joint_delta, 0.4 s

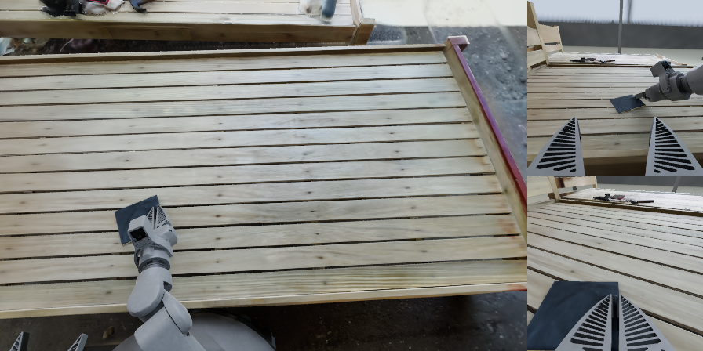R joints -29 2 -34 -92 25 -57 -22, 654 117 26, 72 32 -61, 41 -91 0, 8. L joints 127 -3 -7 -164 -6 17 -7, 341 243 161, 93 -3 -36, -3 -100 2, 119. Camera 477 -211 790, 36 -1 -93, -1 -100 1

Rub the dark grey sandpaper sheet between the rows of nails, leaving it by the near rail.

R461431544416518468520492
